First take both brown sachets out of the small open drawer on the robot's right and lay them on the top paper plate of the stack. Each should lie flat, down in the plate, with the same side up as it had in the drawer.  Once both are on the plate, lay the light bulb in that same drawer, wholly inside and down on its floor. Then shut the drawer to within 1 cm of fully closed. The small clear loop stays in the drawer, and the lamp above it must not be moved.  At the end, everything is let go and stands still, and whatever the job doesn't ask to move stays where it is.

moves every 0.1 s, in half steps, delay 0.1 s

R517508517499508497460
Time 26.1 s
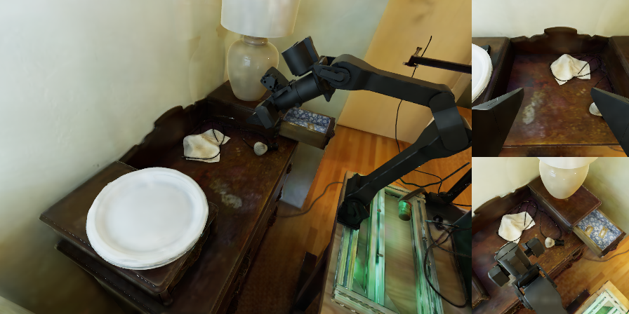C540 R513584397434566536547499588087

R536516532498516495460
R558526552494528494460
R569530562492534493474
R582538575489542490495
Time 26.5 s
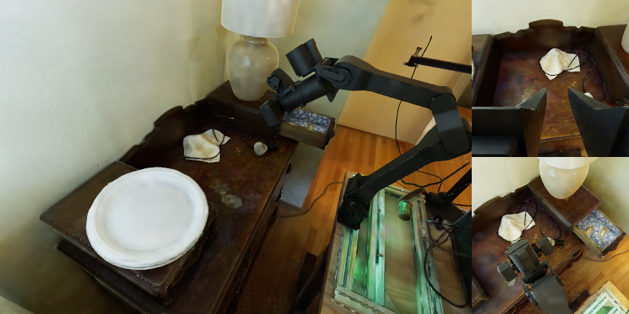C540 R522588405442569542558499581027

R592538583489546490500
R597540587488548492500
R595542586488548492500
R593542585486548493500
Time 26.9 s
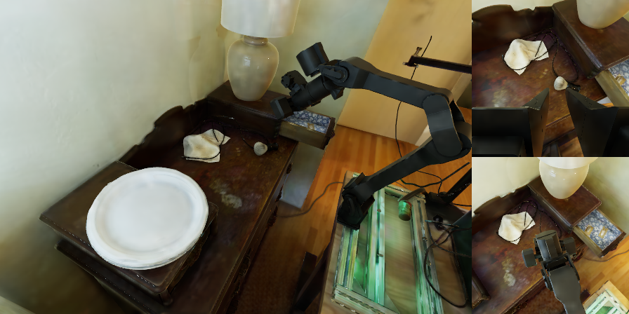C540 R541595422462576553581500559021

R595542586485548495500
R595538586485546495500
R595536586486544497500
R593536585486540497500
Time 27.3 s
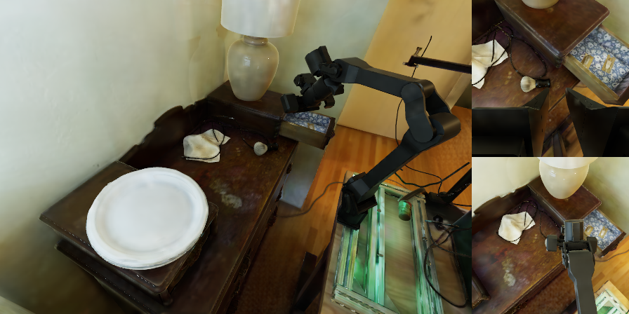C540 R560603439483583553596501529021

R593538585485540499500
R592540587485536499500
R592540587485534499500
R582550588487528500500
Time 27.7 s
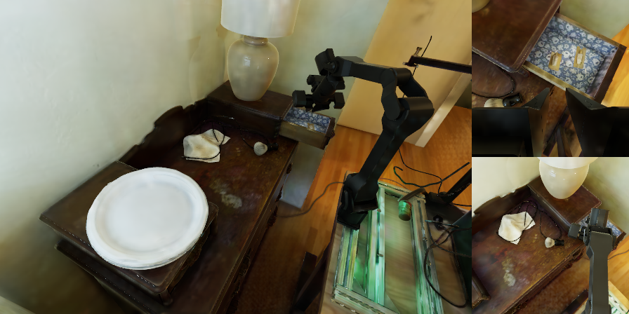C540 R580612456498588547600501502021

R570556586491522501500
R550554570496512501500
R531546557497506501500
R517534542
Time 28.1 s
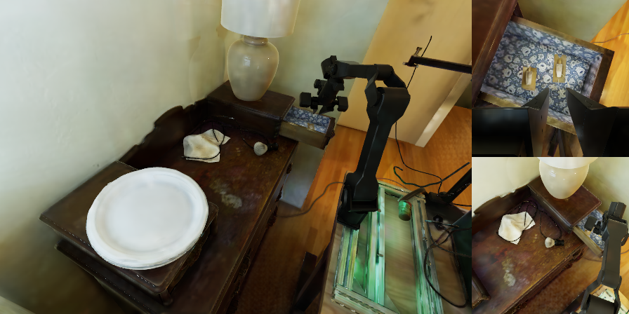C540 R592623471504591542599501488021

R511526529
R504514514
R502506505
hold
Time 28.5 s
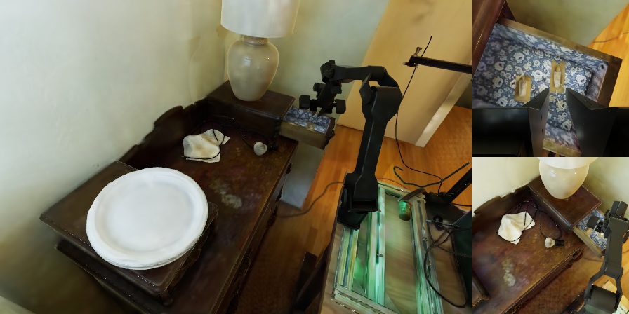C540 R594628476504591541599501488021

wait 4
R505516517494504500500
R508528530487508500500
R513550536485512501500
R512562534487512502500
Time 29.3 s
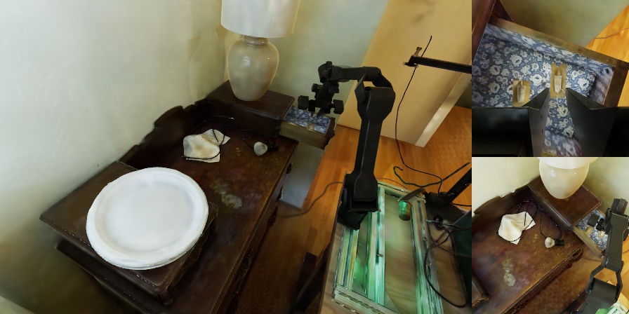C540 R595632480505593536599501485021

R507560522491506501500
R506552508
R501538503
R500532500
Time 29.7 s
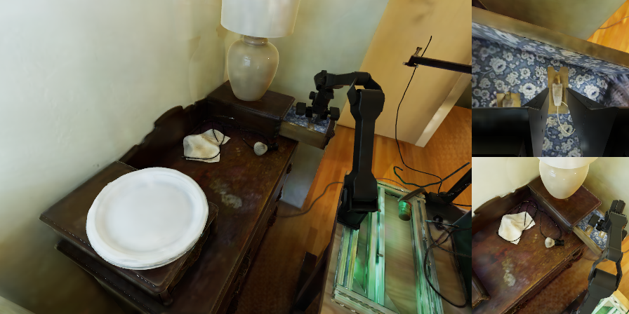C540 R596643483506595531598500481021

R500522500
R500516500
R502508501
R501504498
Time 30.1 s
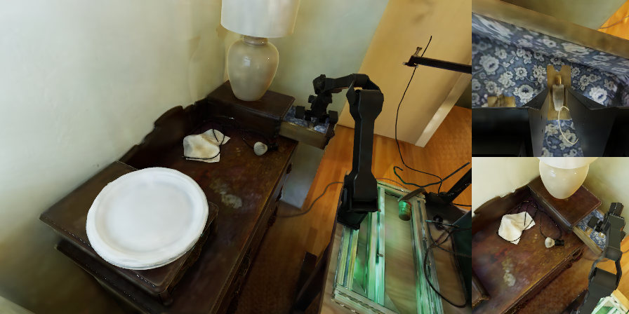C540 R596647483506595531598500481021

hold
R501506498
R501504498
hold
hold
R501504498
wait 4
R498502499500500500495
R501504498500500500495
R503500499500502500495
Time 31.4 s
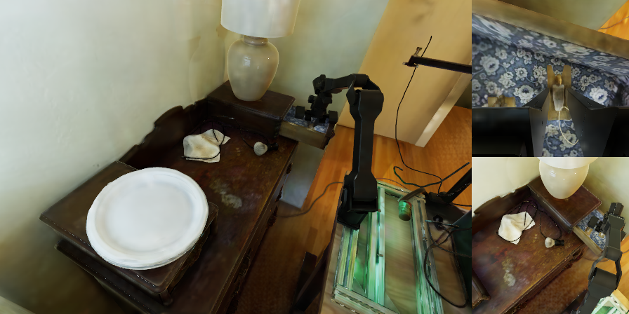C540 R596647483506595532598500481015

R498500499500500500495
R502500501500500500495
R500502500500500500495
R500500500500500500495
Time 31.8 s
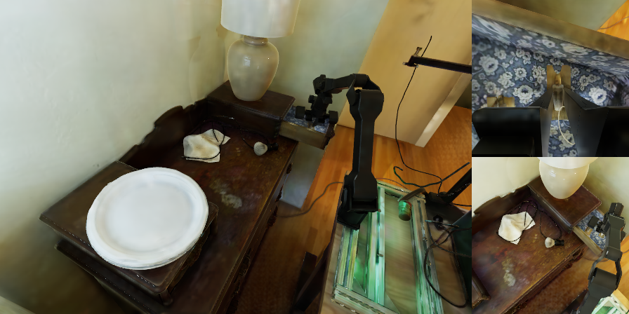C540 R596647483506595532598500481012

R502498501500500500495
R499502502500500500495
R500500500500500500495
R498500499500500500495
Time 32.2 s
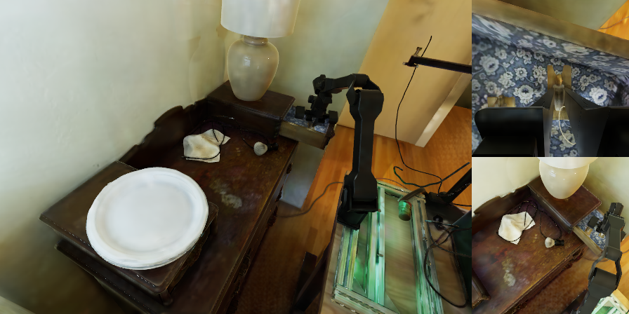C540 R596647483506595532598500481009

R500500500500500500495
R500492500500500500509
R502482501
R500472500
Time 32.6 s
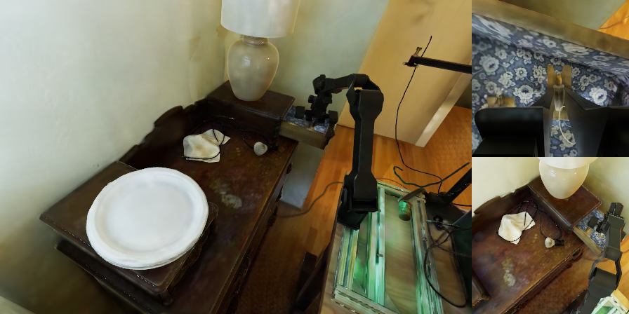C540 R596647483506595530598500481010

R499466502
R497460503
R499470504503500499509
R499470504
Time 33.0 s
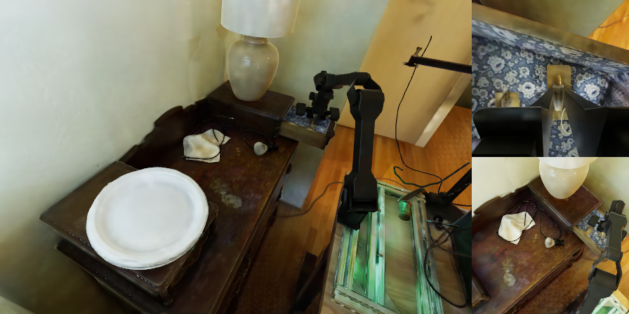C540 R596642483506595530598500481011

R497464503
R499460504
R499468504
R499470504
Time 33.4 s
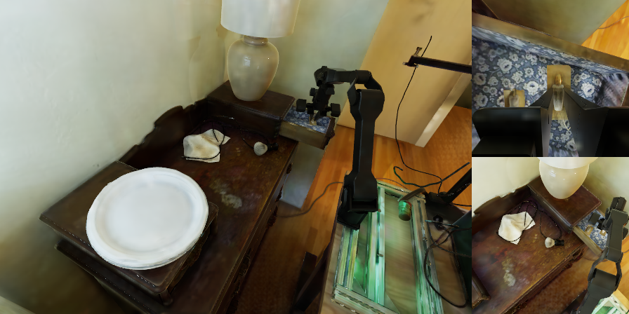C540 R596637483506595530598499481011

R499464504
R499468504
R501480503
R499490502
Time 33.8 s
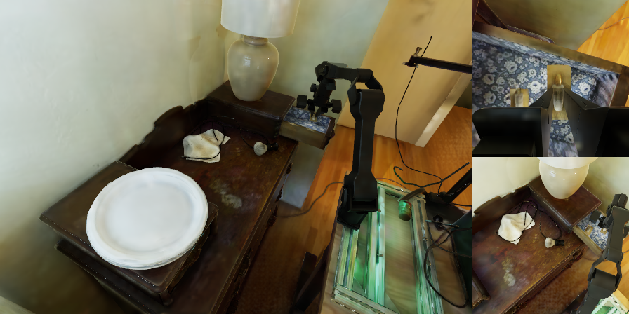C540 R595633483506595530598499481011

R501492504
R499492504
R499492502
R499494502
hold
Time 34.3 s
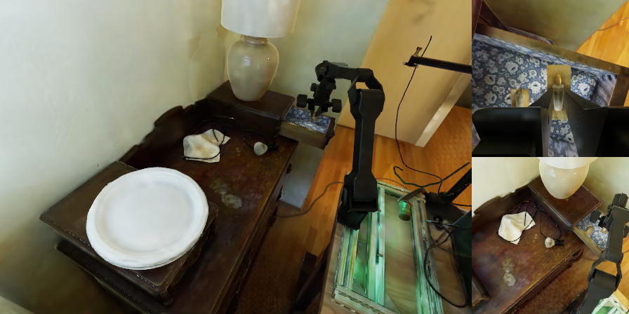C540 R595633483506595531598499481011

R501496503
hold
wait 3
R496476494504498499500
R496454488509496499500
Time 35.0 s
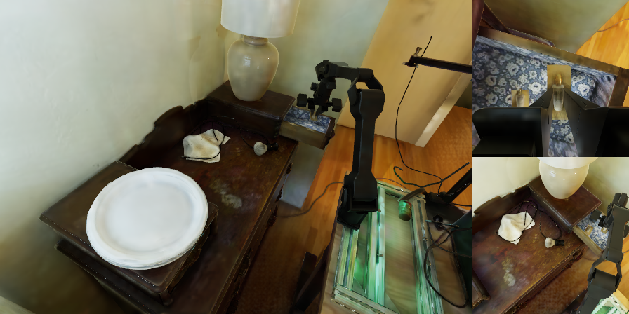C540 R595632483506595531598500481011

R477432475514492496500
R462424463514488496500
R430436446511480498500
R407452433507474498500
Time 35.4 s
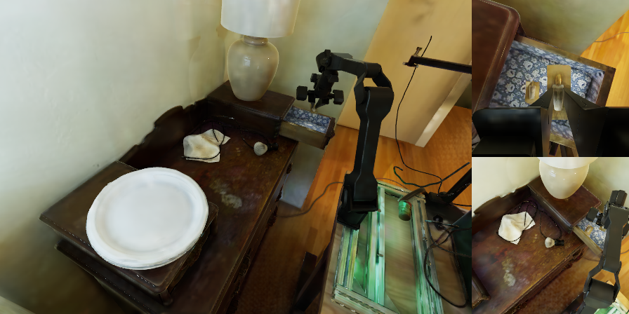C540 R589618478506591540599499488011

R396474428504472499500
R394480427504470499500
R393484424503470499500
R393484424501468498500
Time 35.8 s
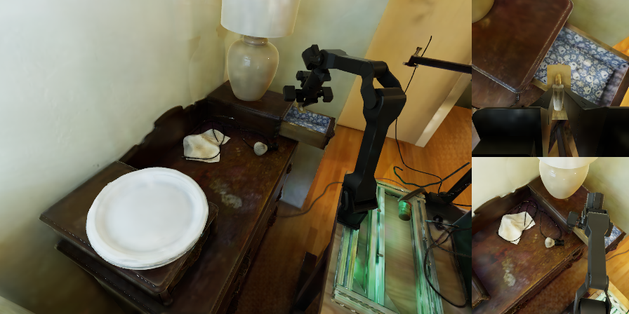C540 R569612464498590544600499508011

R397484419502466501500
R400486416502464501500
R406486410502464501500
R410486407502462501500
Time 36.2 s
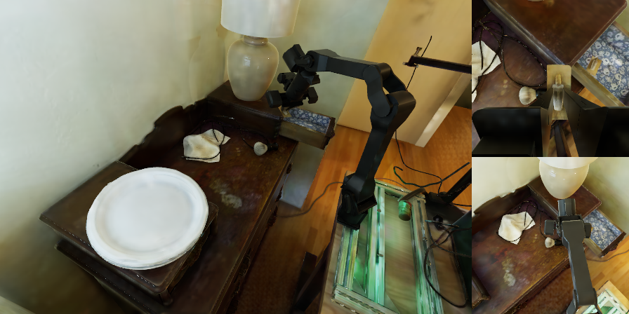C540 R548608448487589543595498531011

R417490399501460503500
R421492394502458501500
R424492389502458501500
R427492388501456503500
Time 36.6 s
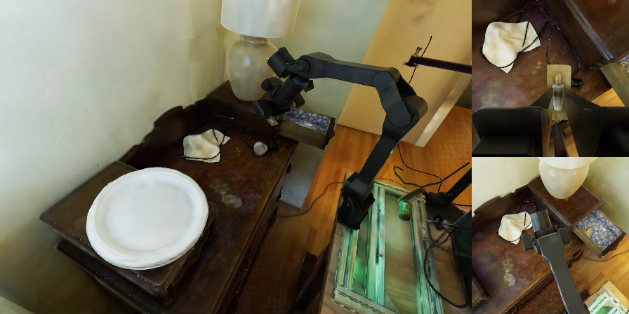C540 R528605425473588538580499560011

R431492389501454503500
R431492389502454501500
R430492386502454501500
R431492389502454501500
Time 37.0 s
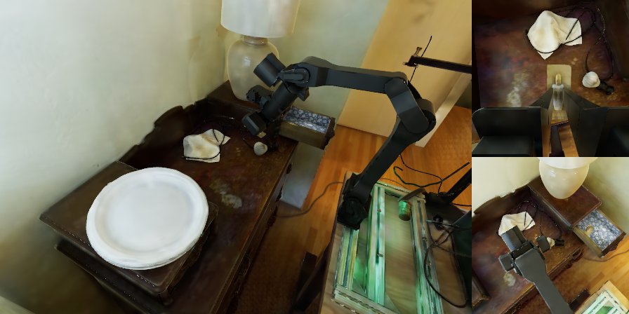C540 R516604405463588530561499580011

R431492389501454503500
R429492388501456503500
R431490389501458503500
R431490387500458500500
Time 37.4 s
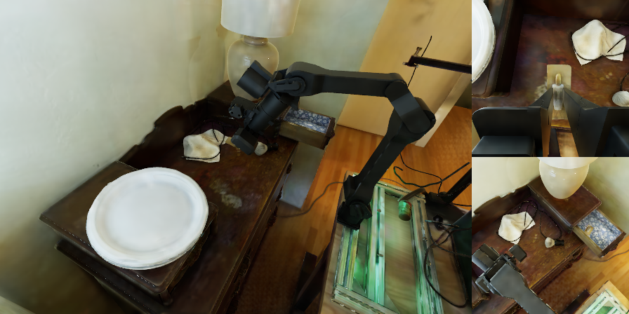C540 R501602383454587517533499594011

R431488389499460502500
R429488388501462503500
R431490389501464503500
R431488389501466503500
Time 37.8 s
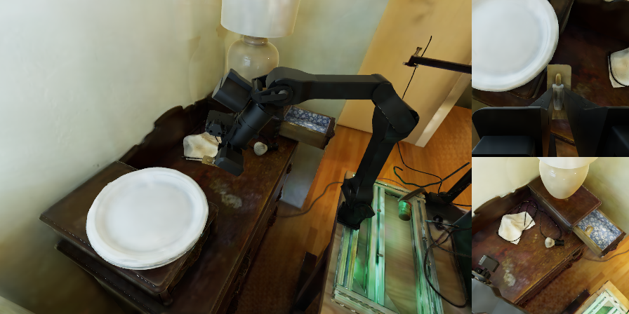C540 R487600360450586504506499600011

R430494391500468500500
R430496391500470500500
R430526403503478497500
R429550418504484495500
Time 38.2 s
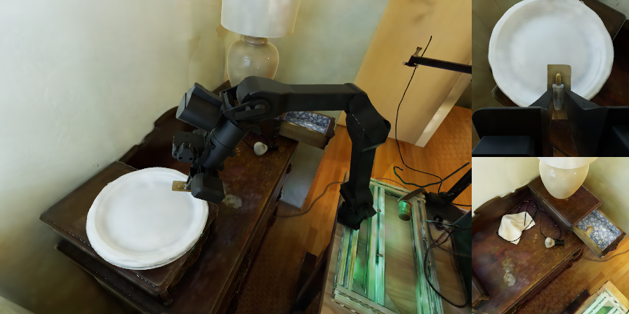C540 R472601337450586493485499599011

R444560447505492493500
R460558469505496493500
R474544484505500493500
R481532489
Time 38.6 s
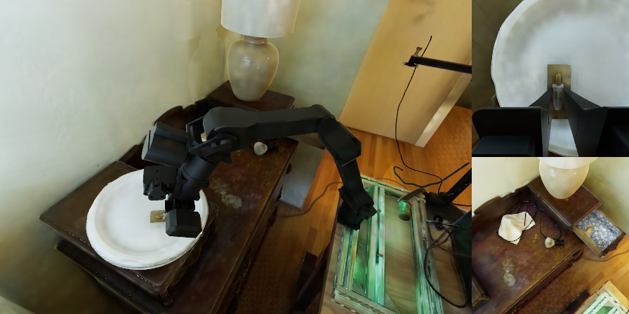C540 R463612327454589493478496598011

R487522493
R491518495501500498500
R494510498
hold
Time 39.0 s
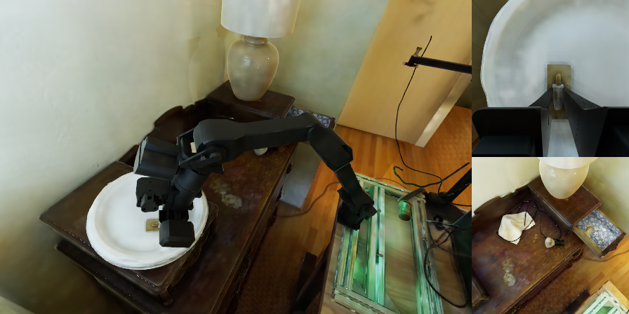C540 R460617326456590494478495598011

hold
hold
hold
R500500500500500500534
R500502500500500500534
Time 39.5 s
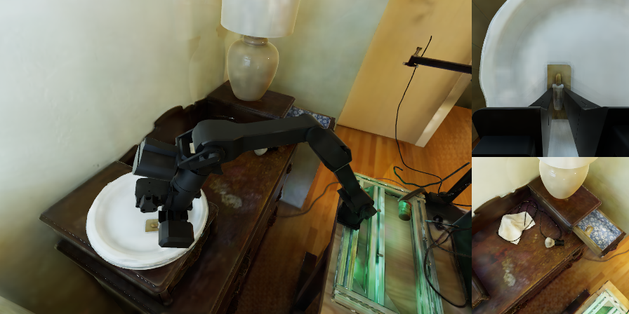C540 R460617326456590494478495598018

R502500501501500498520
hold
hold
hold
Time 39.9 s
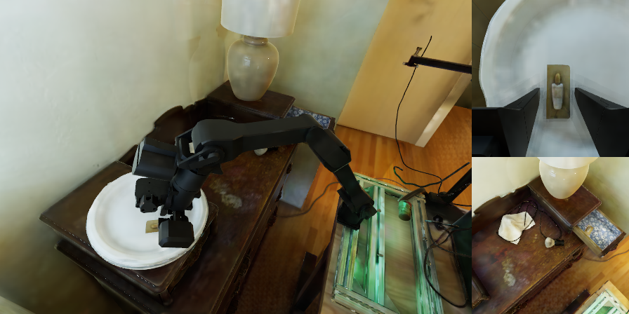C540 R460617326457590495478495598045

R507486505499500502500
R516470508499500504500
R529448519495498507500
R540434525495498509500
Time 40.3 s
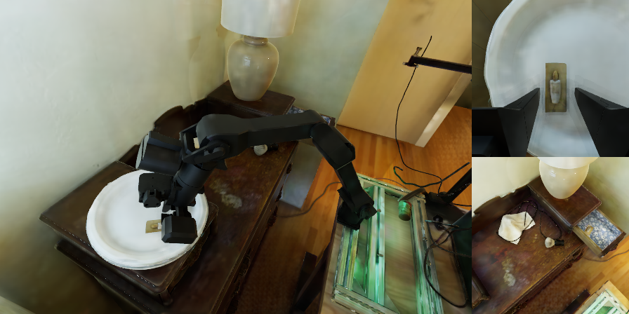C540 R462613327455589494479496598045

R559438550495498509500
R574444568495498507500
R580474587499496504500
R581498594
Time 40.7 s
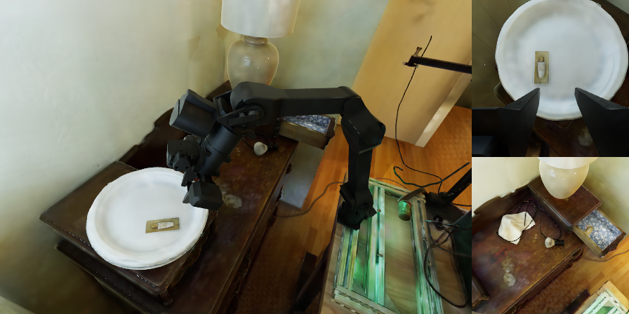C540 R474601338450586490478498598045

R583514597503498499500
R582518599
R581516600504500499500
R580516600503504499500
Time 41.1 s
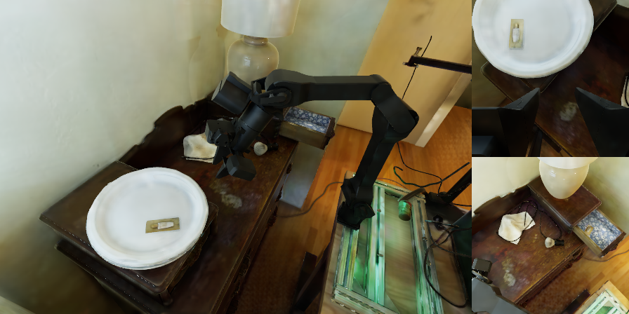C540 R491602358451586490477498597045

R581516600503506497500
R581516600503508497500
R581516600503512497500
R582516599501512496500
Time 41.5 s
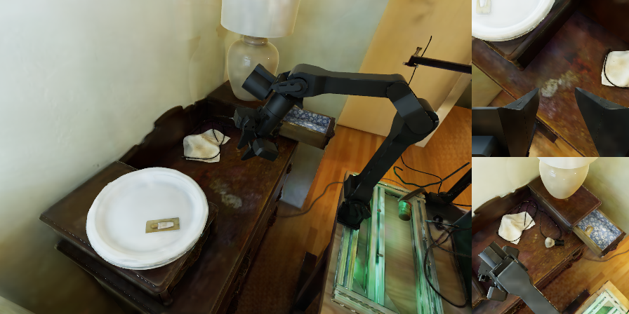C540 R509606382451587495483496598045

R581516600501516496500
R581516600501518498500
R581516600501518496500
R583514601501520496500
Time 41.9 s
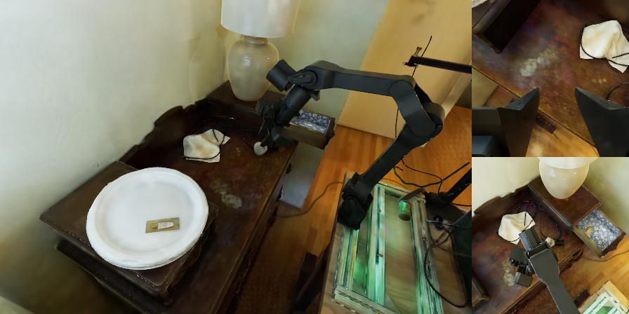C540 R526609402452588501495496600045

R583512601501518498500
R581512602501518498500
R581512600501518498500
R581512600499516496500
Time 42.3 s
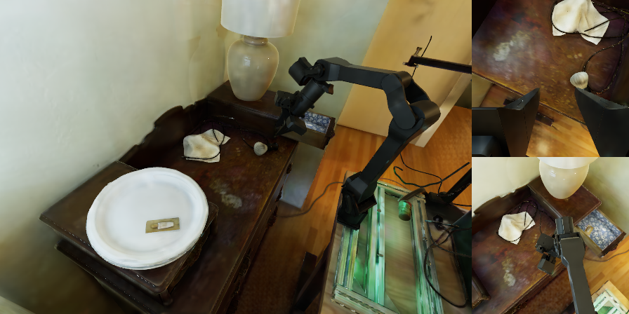C540 R540611420454589506507496600045

R581512600499514496500
R581510602501512496500
R581510602501510496500
R581510600498510495500
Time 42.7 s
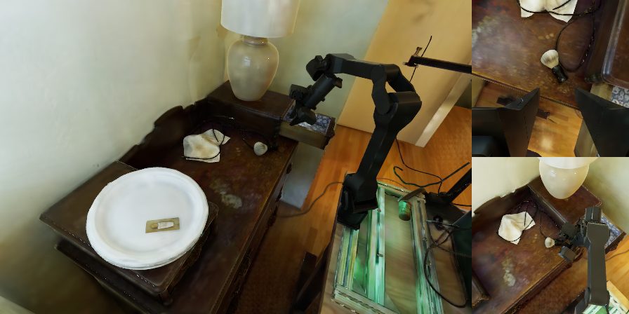C540 R557614441457590511517496599045

R581514600498506495500
R579516602499504496500
R571528599
R562538596499500497500
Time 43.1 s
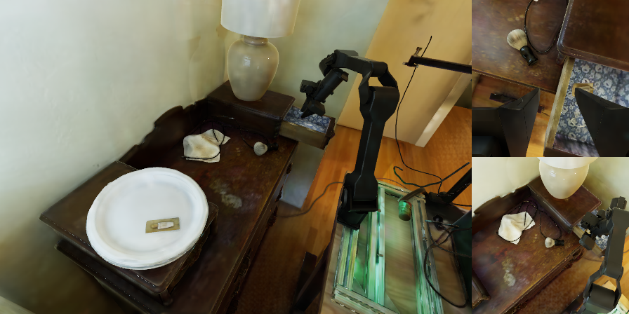C540 R573618461460591511520497598045

R546542575
R529540557
R518532540
R511526529
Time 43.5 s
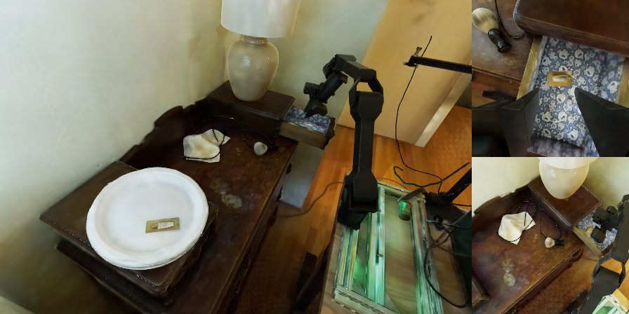C540 R581628476461591510520498598045

R505512515
R501502504
hold
hold
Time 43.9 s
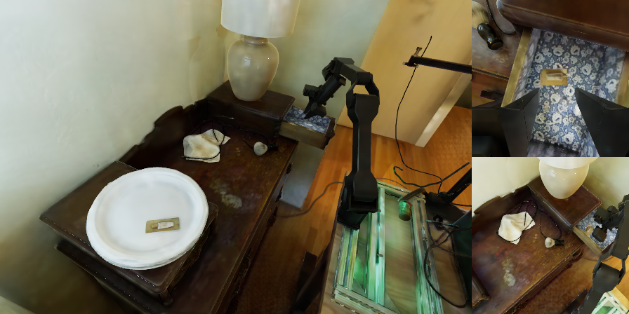C540 R582629478461591510520498598045

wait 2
R483512505499500496500
R470526508498502493500
R466548507496502492500
R473562505496504494500
R486558504
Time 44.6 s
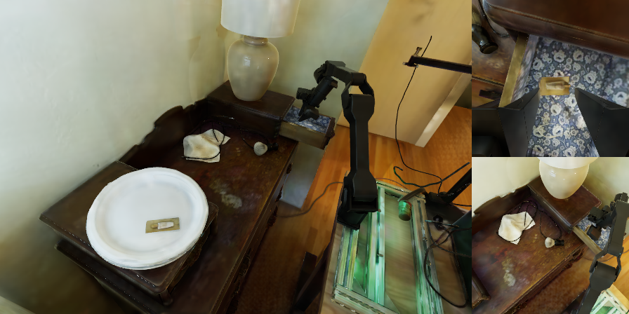C540 R576636479464593509521498598045

R495548502
R497536501
R500530500
R501522498
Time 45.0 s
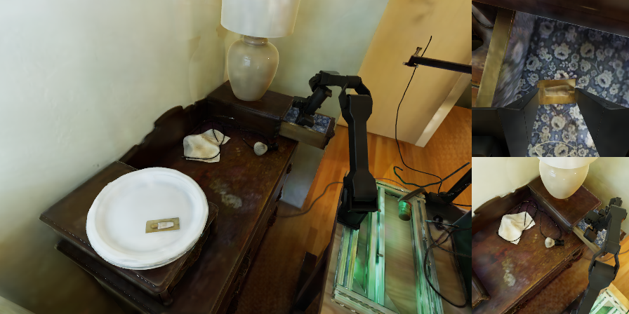C540 R575644479465593509522498598045

R500516500
R500510500
R499506497
R501506498
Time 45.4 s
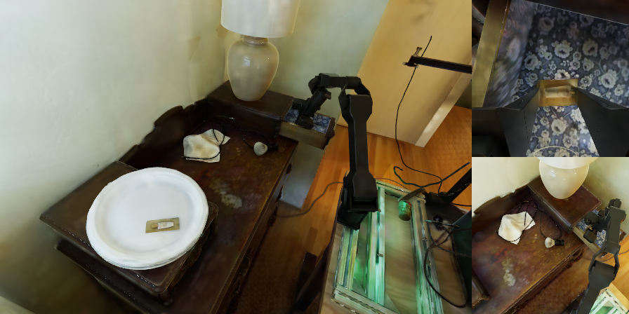C540 R575646479465593510522498598045

R500506500
R500504500
R501506498
R500502500
R501504498
R500502500500500500495
R500502500500500500495
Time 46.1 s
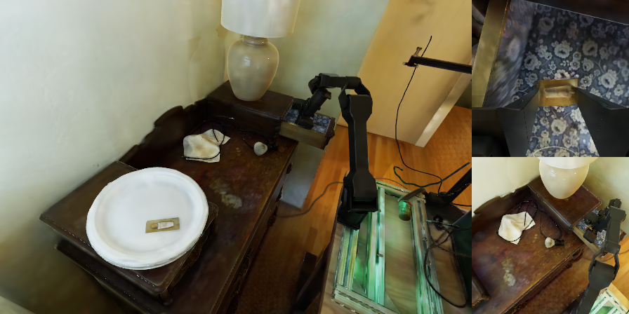C540 R575646479465593510522498598043

R501504498498500499495
R501504498498500499495
R501502498500500500495
R501504498500500500495
